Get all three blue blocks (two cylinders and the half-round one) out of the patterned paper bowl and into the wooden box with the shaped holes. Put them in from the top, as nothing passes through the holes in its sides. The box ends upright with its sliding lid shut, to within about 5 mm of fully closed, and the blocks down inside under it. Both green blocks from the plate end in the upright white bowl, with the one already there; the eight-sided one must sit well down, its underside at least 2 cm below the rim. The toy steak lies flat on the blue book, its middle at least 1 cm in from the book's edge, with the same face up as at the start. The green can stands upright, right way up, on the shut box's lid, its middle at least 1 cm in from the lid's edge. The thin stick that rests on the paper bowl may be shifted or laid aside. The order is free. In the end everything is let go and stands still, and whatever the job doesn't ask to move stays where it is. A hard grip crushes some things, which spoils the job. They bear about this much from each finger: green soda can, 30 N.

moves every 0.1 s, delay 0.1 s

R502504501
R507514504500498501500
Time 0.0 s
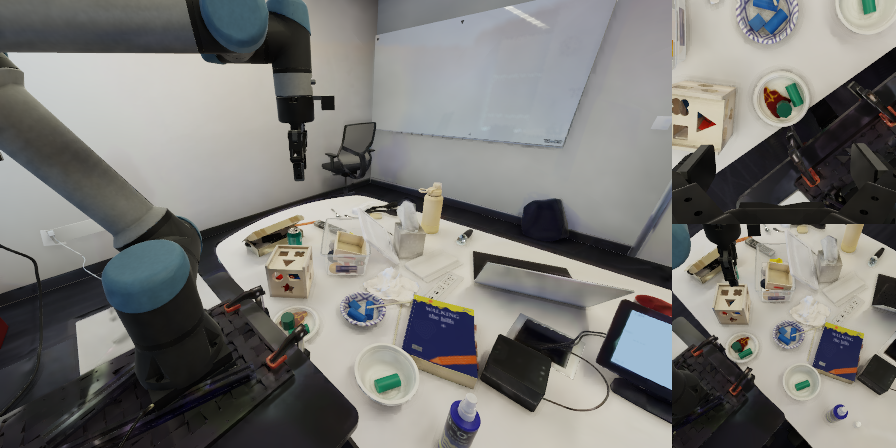C527 R478542394500600501505501400085

R514530508499496501500
R521551513499492503500
R525574517498489504500
R525595520497486505500
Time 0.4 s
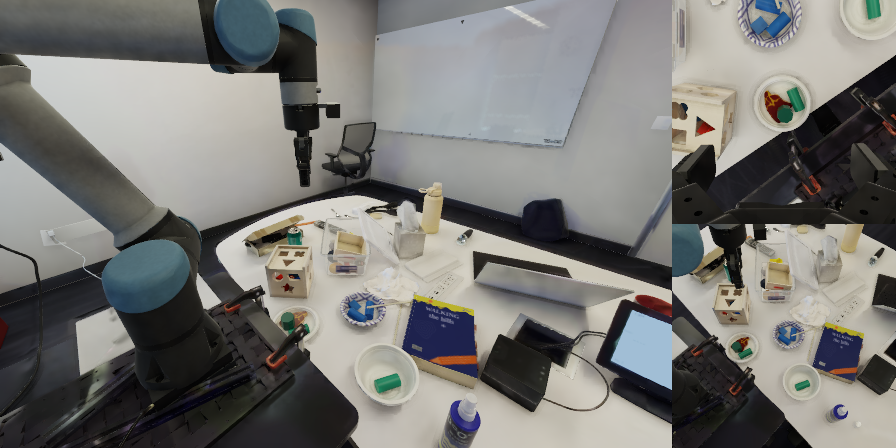C527 R481548396499600501508501400085

R521614521497484505500
R513629519497482506500
R506603513497486505500
R496609509497485505500
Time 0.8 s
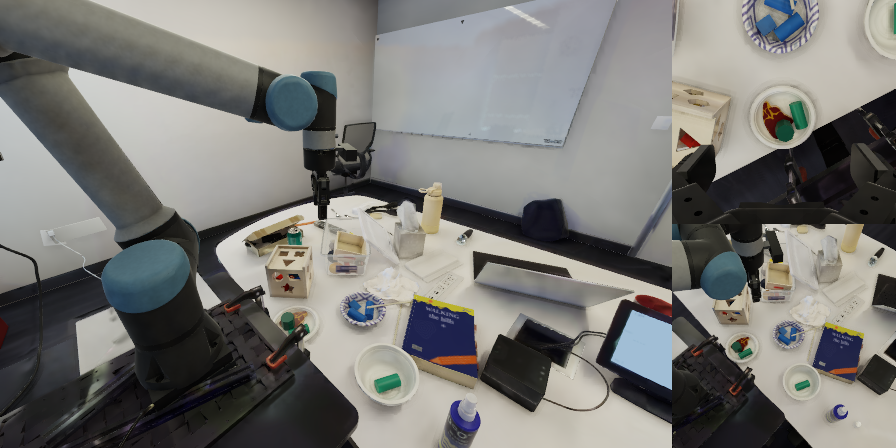C527 R487572401495600498520499402085

R484614505497484506500
R472623500497481507500
R473599498497485506500
R463598493497484506500
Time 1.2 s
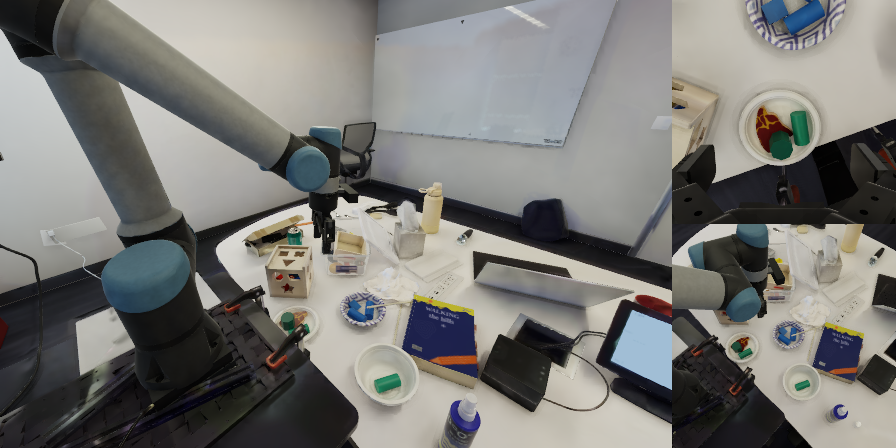C527 R486599403492600495533498405085

R454594488497484506500
R445594483498483506500
R439589478498483506500
R437578476498483506500
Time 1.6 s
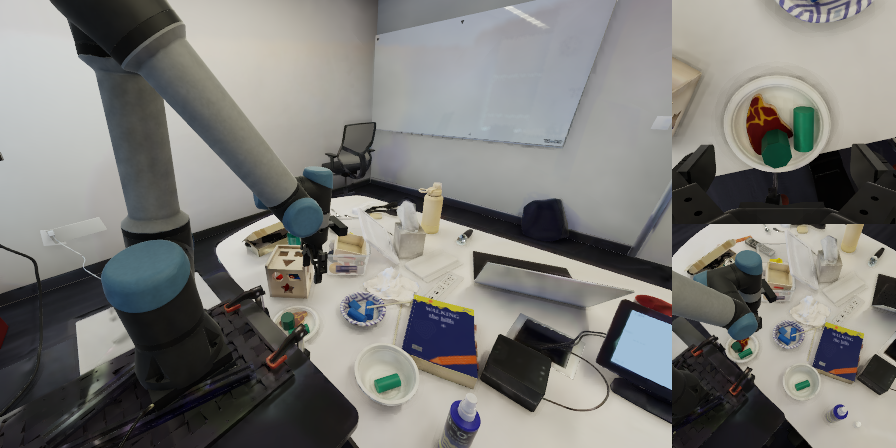C527 R478619402488599493543498410085

R441563475498485506500
R448548478498488505500
R460533482498491504500
R473521488499494503500
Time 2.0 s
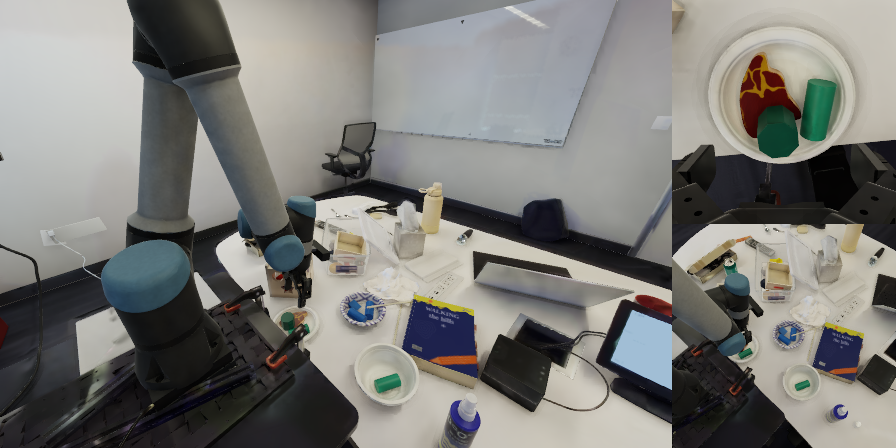C527 R463638396485598489556500417085

R483512492499496502500
R490506495
R494503497
R495502497
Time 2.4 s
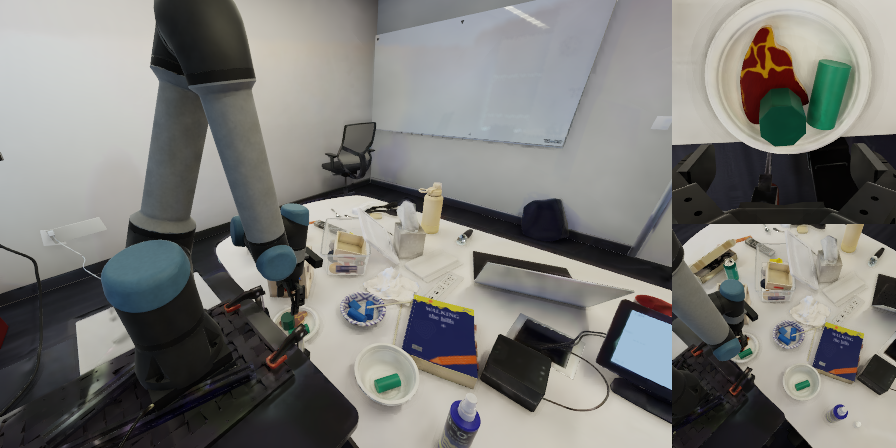C527 R458642394484598488559500419085

R496502498
R497501498
R498501499
hold
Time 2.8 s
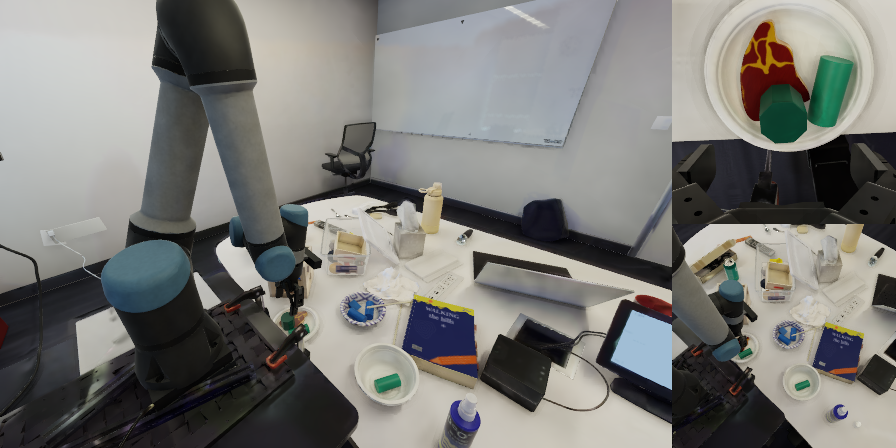C527 R458642394483598488559500419085

hold
hold
hold
R501506501500499500464
R501512501500497500464
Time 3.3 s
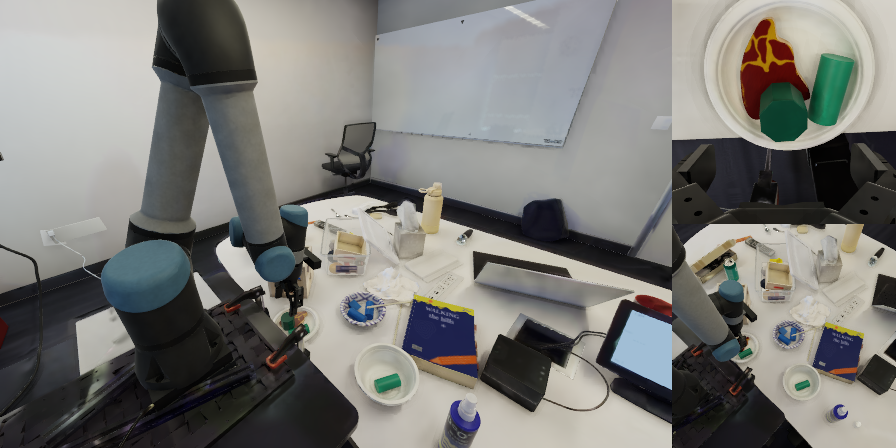C527 R457642394483598488559500420085

R502515502500496500464
R502519502500496500490
R502521502500497500472
R502521502500498499486
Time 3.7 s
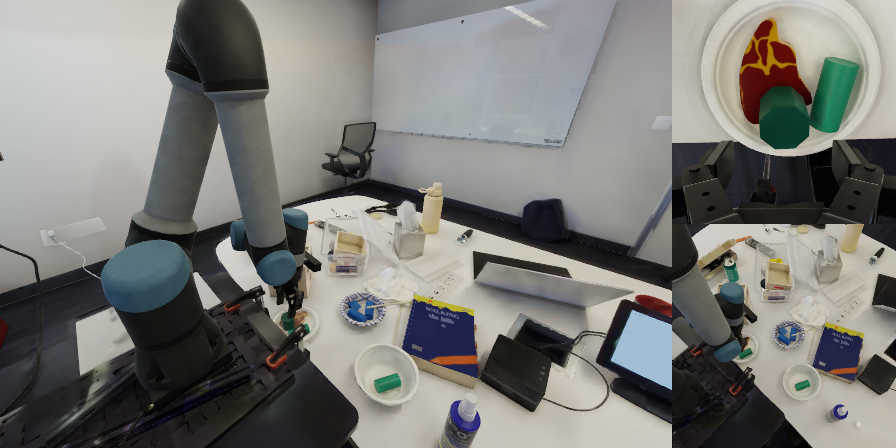C527 R457646394483598487561500421056

R502521501
R502521501
R502521501
R502516501
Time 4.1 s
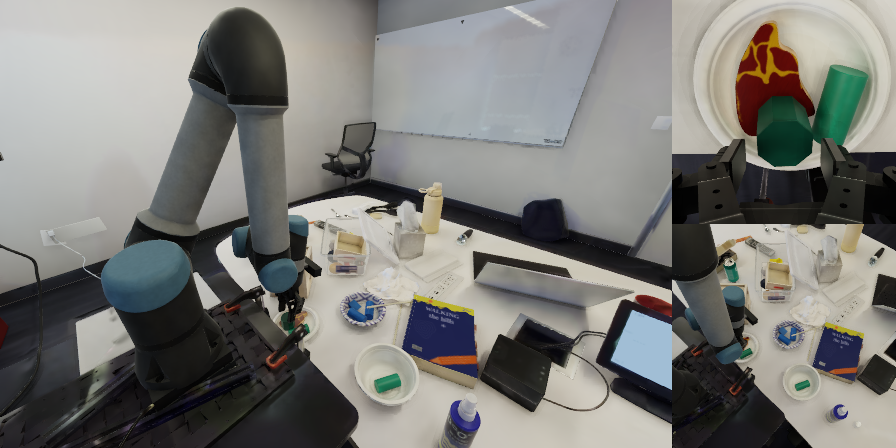C527 R457650394484598487562500422048

R502513501
R501511501
R501508501
R501506501
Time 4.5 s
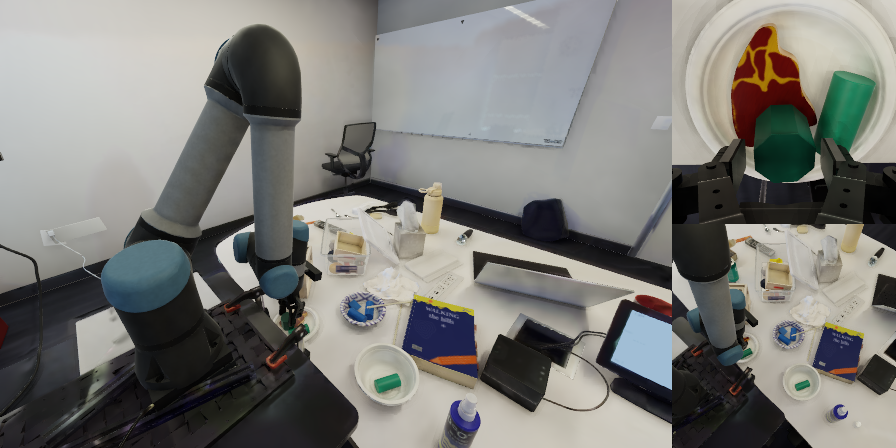C527 R457654394484598487563500422048

R501503501501500500460
R502501501501500500460
R502501501501500500460
hold
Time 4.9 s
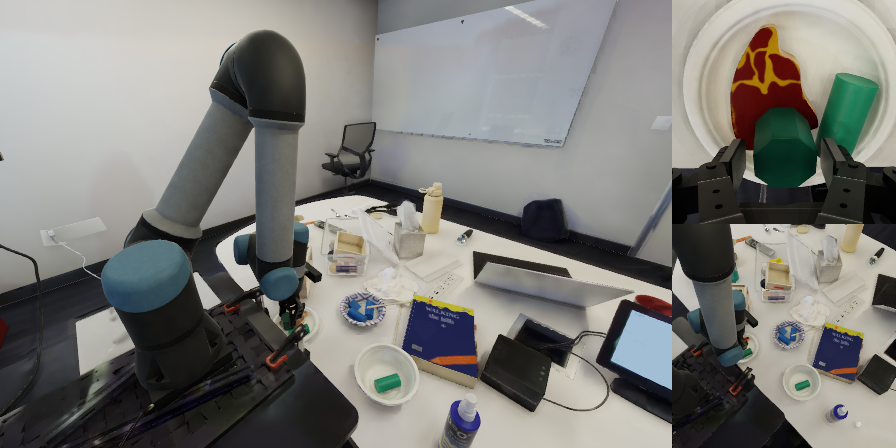C527 R457655394484598487563500422044

R501495501500500500460
R501488500500500500464
R501483500500500500464
R501478500500501500464
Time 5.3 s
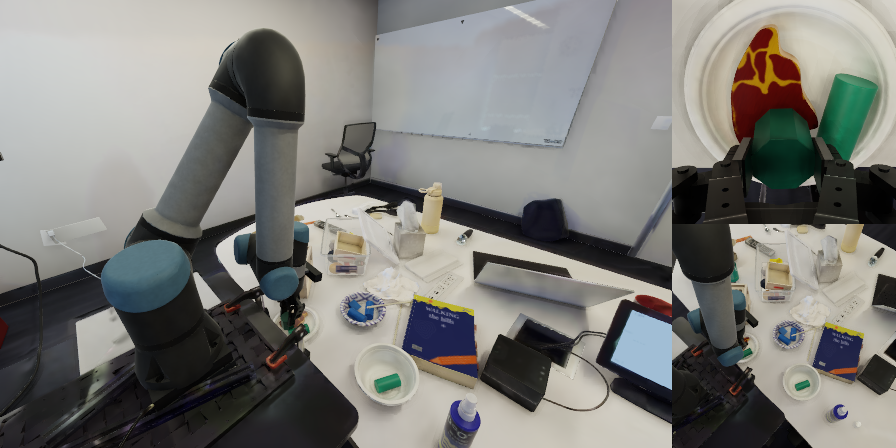C527 R458655394484598487563500422036

R501476500
R500475500
R500481500
R500486500
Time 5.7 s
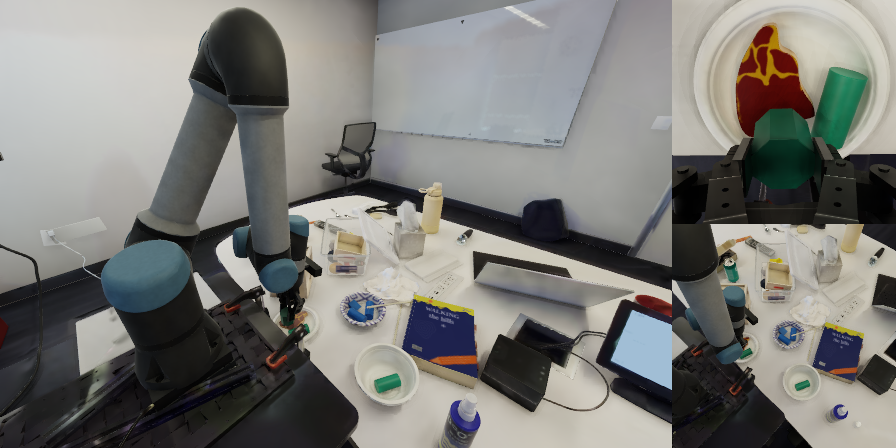C527 R458650394484598487563500422036

R500492500
R500495500
R500497500
R500498500
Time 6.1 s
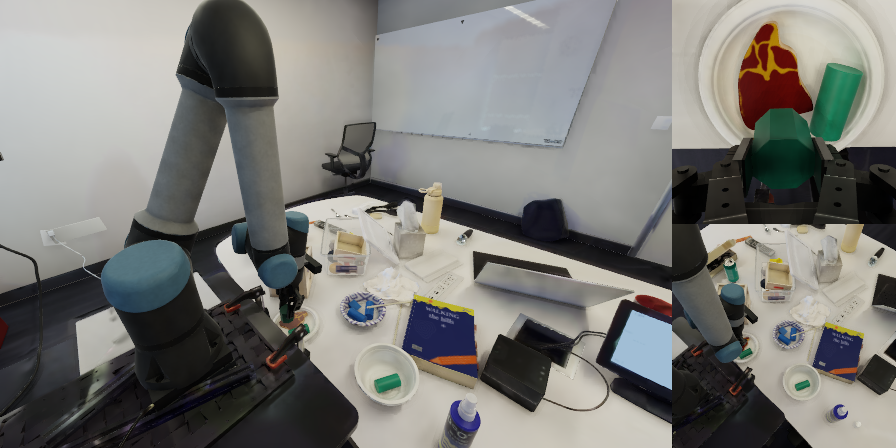C527 R458647394484598487562500422036

hold
hold
hold
R506499500500503500490
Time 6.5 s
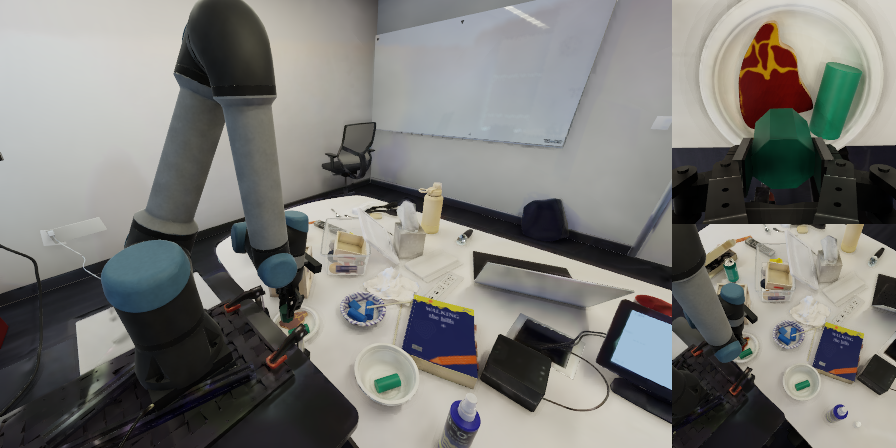C527 R458647394484598487562500422036

R521499499500511500490
R544498495500524499490
R570496488500538499490
R595492476500552499490
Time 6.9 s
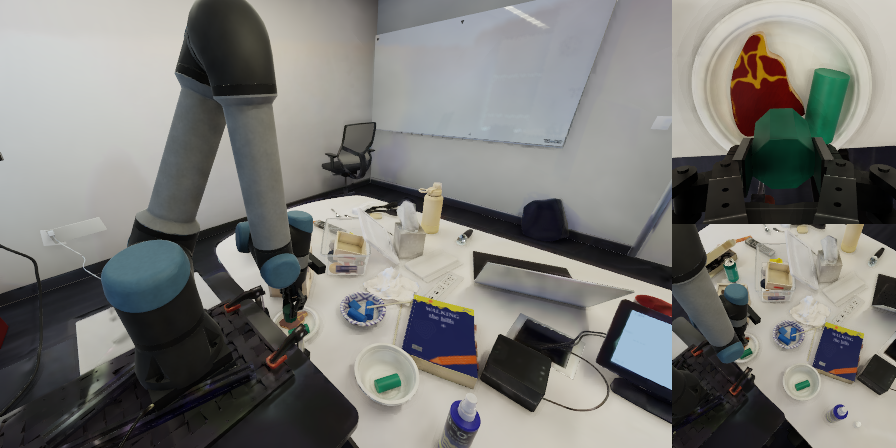C527 R462646394483598488555500417036

R615489461500564499490
R594490465500552499490
R600487450500557500490
R601483435500559500490
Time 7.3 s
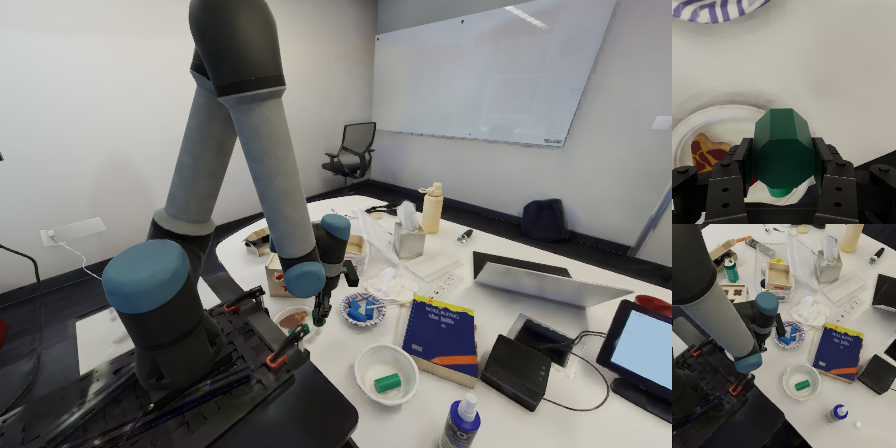C527 R485644387480598497513500401036

R603480420501563500490
R581483433501550500490
R573483429501548500490
R560484433500541500490
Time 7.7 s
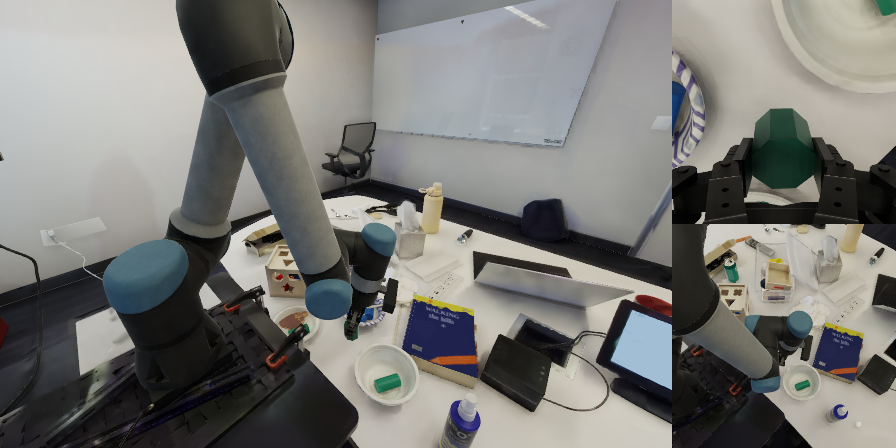C527 R508640371481598507466500406036

R547487443500533500490
R532490459500523500490
R520494474500514500490
R511497486500507500490
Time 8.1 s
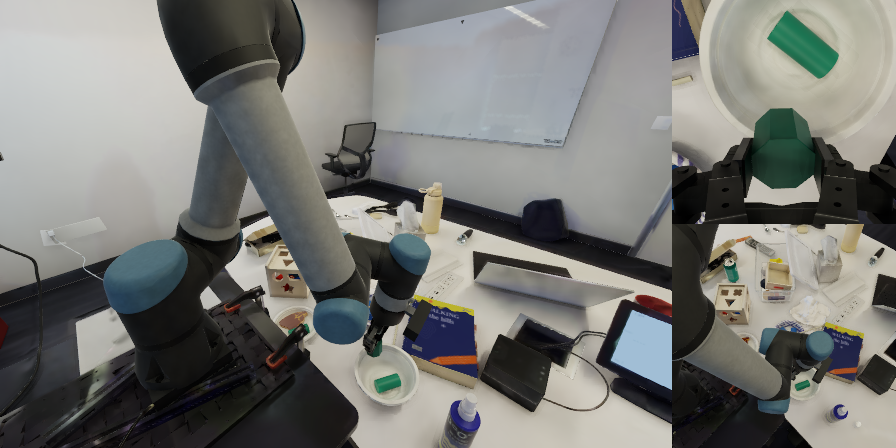C527 R518637358483598512442500419036

R506499493500503500490
R504499497
R502500499
hold
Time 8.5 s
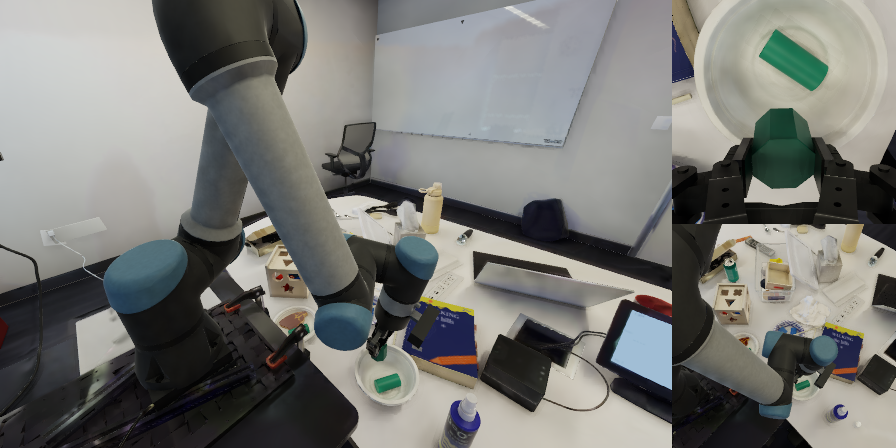C527 R521637354484598513437500422036

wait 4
R500507501
R501513501
R501518501
R501519501
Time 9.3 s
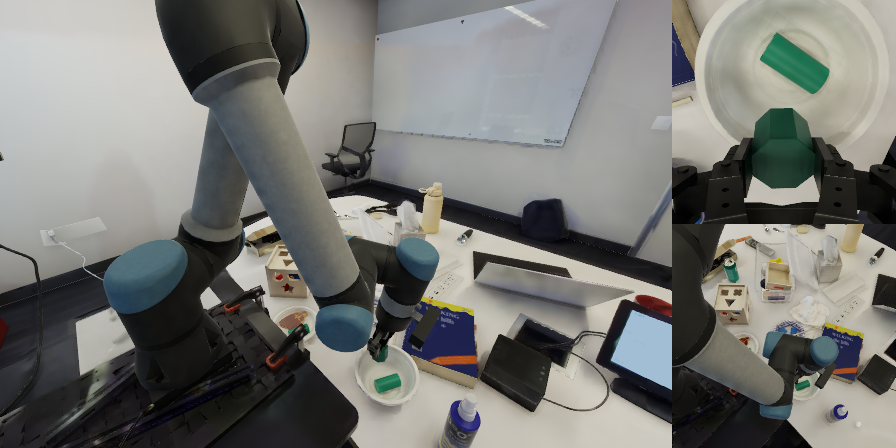C527 R521638354484598513437500423036

R501521502
R501523502
R501524502
R501523502
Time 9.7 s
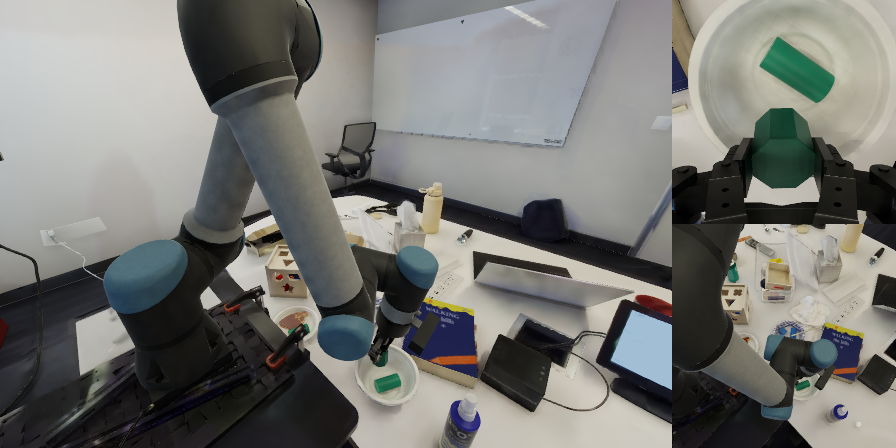C527 R522642354484598513437500422036

R500523501
R500523501
R499524501
R499523501
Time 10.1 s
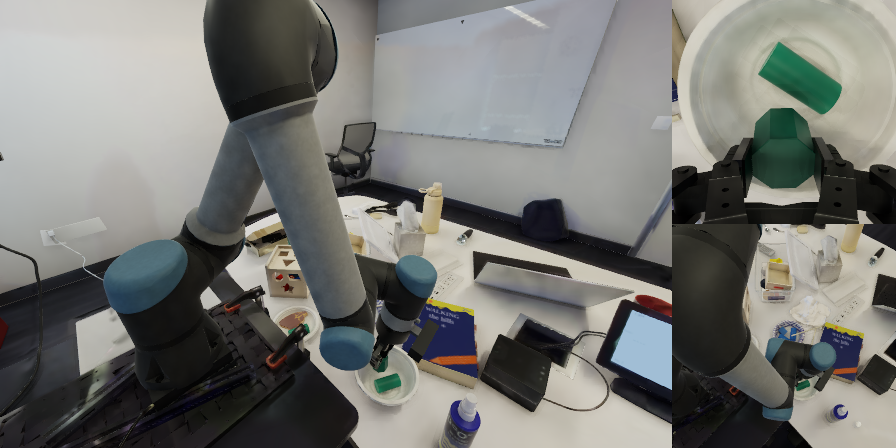C527 R522648354484598513437500422036

R499519501
R499516501
R499511501
R499508501
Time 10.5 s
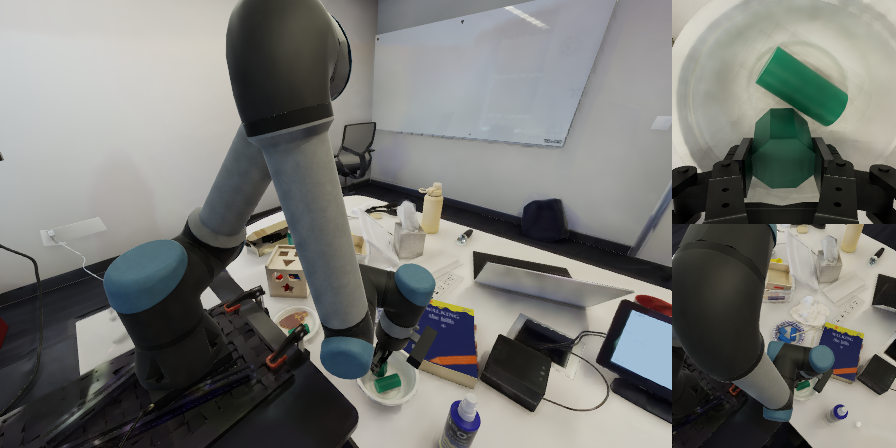C527 R522652354484598513437500422036

R499505501500500500514
R499503501500500500507
R499502501500500500507
R499502501500500501507
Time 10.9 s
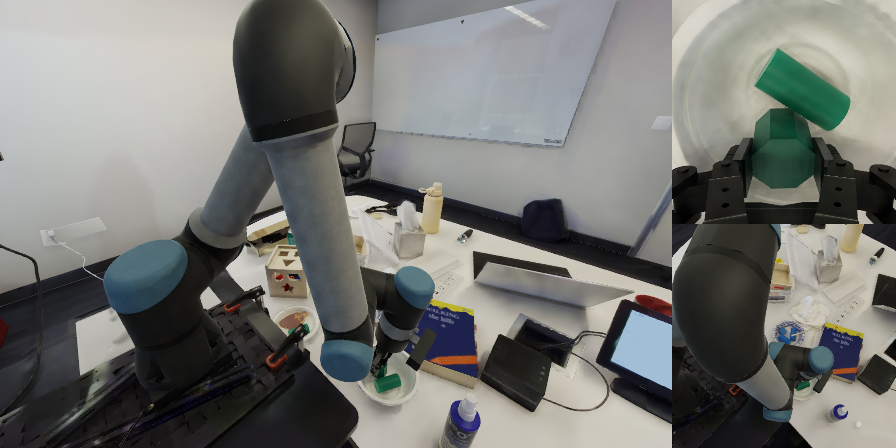C527 R522654354484598513437500423036

R499495501500500501507
R499489501
R499483500
R500480500
